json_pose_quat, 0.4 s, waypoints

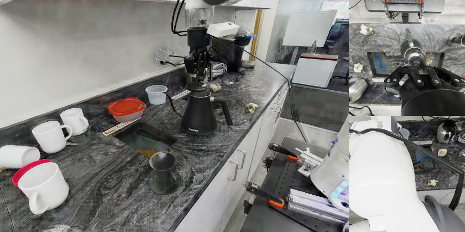R 475 69 208, -1 0 -100, -2 100 0, 37. Camera 143 576 401, 58 -65 -50, -76 -65 -4
{"arm": {"position": [0.475, 0.069, 0.208], "rotation": [0.006, 0.009, -1.000, 0.001], "gripper": 0.037}}

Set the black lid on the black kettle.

{"arm": {"position": [0.469, 0.066, 0.203], "rotation": [0.004, 0.010, -1.000, 0.001], "gripper": 0.000}}
